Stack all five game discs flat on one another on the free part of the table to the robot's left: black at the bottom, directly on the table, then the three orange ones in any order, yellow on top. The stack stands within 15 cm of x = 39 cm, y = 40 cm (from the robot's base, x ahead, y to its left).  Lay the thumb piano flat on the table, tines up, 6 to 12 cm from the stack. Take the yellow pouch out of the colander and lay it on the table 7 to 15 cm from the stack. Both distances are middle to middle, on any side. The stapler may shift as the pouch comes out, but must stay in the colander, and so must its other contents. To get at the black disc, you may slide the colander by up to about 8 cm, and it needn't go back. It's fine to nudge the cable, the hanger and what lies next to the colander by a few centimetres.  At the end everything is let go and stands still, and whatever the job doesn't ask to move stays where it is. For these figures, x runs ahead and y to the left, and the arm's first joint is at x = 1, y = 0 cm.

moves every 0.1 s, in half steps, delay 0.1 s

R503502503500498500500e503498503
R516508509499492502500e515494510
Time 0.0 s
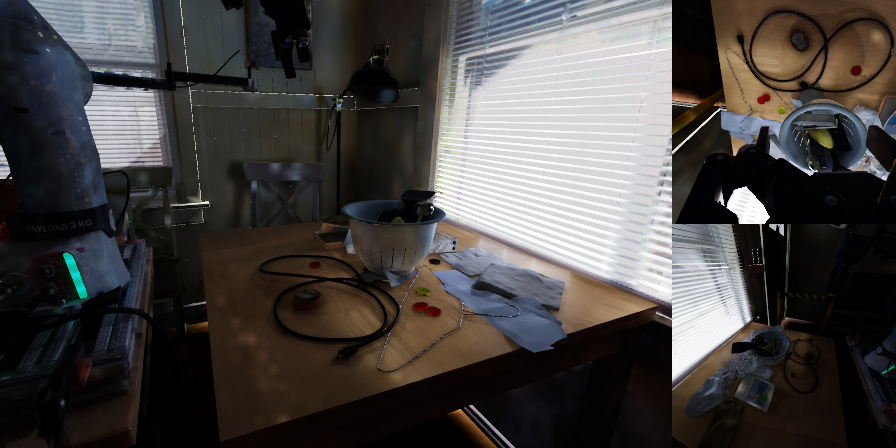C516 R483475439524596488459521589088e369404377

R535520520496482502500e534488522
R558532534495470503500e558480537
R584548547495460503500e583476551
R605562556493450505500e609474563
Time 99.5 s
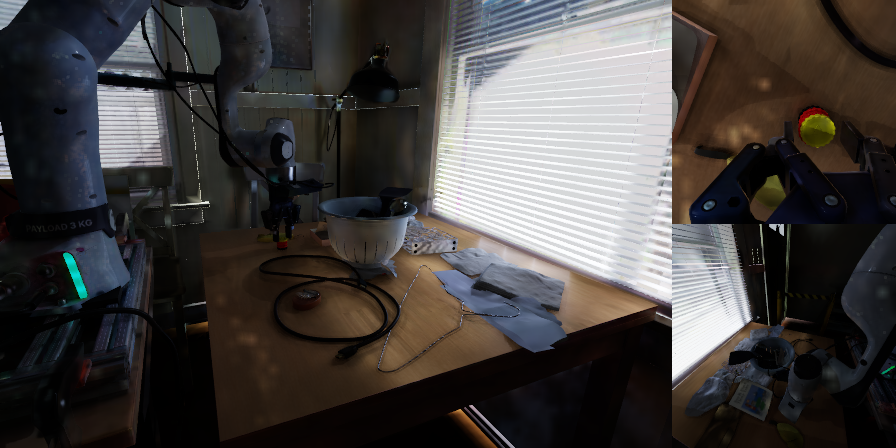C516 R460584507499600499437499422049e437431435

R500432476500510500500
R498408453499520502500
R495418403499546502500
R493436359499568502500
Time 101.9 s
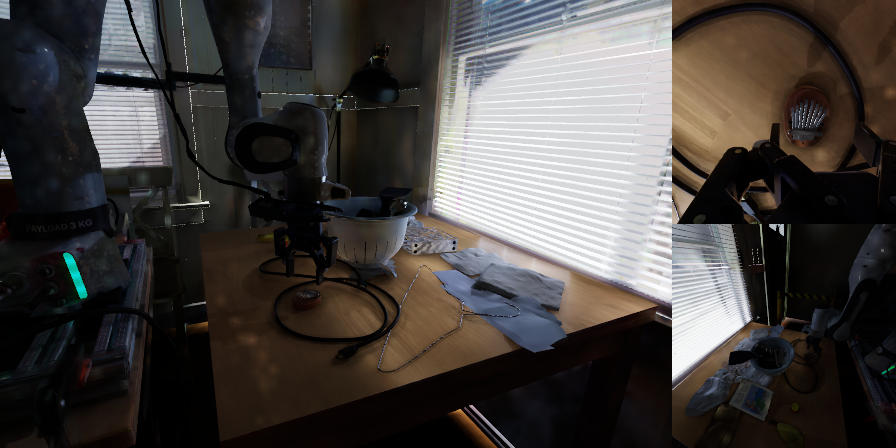C516 R486579421498600499411499545070e439414403

hold
R496502499
R494500500
R496500502
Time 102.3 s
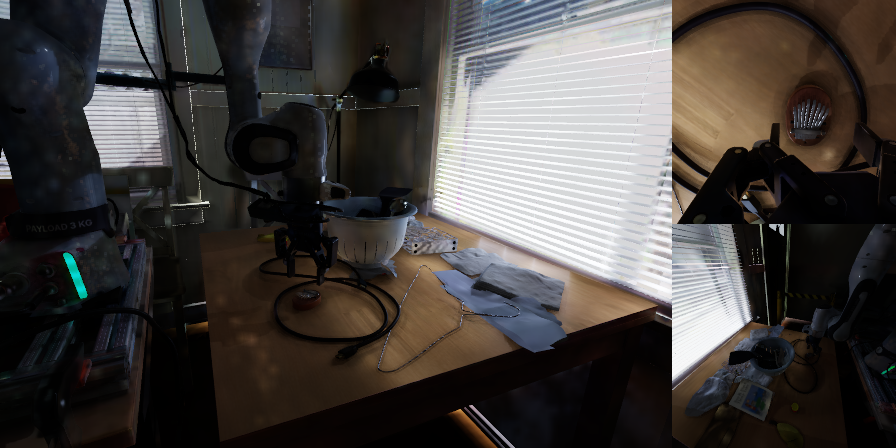C516 R486579421499600499411500546070e439414403

R509518505500508500500
R519536509500514500500
R520552507500514500500
R519562509500512500500
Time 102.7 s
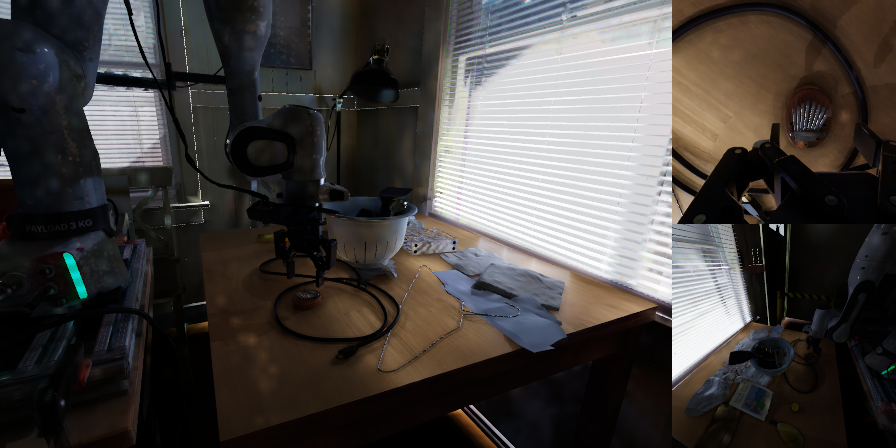C516 R486581421500600500413500548070e441416404

R509562505499510502500
R500558503499508502500
R502540504500508500500
R505524507500508500500
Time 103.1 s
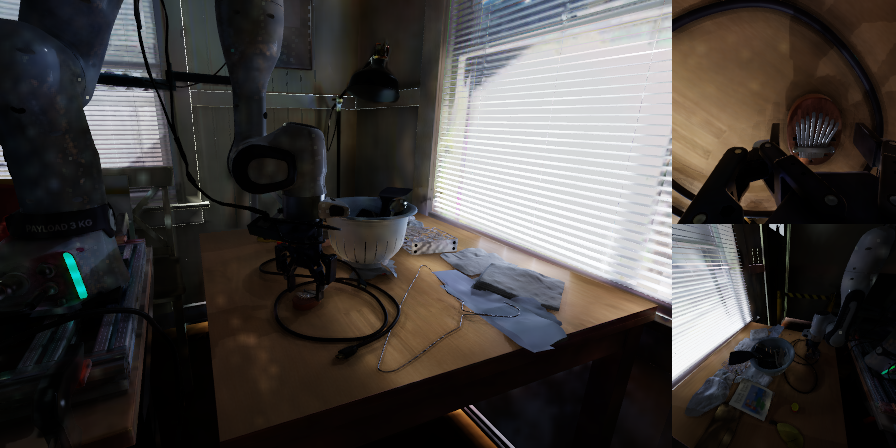C516 R485588420499600499413500550070e447421407

R509512508500508500500
R512504510500506500500
R512500510500506500500
R511502509502506501500
